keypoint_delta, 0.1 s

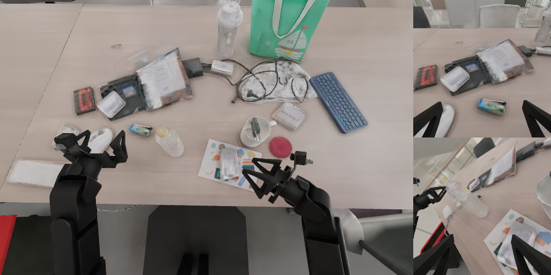R 123 467 55, -80 25 55, 56 66 51, 73. L -295 444 144, 2 35 94, 100 -1 -2, 99. Camera 625, -1 96 29, 100 1 0

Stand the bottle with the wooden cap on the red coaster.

R466499487491503488510496517 L500500500495500500504500500
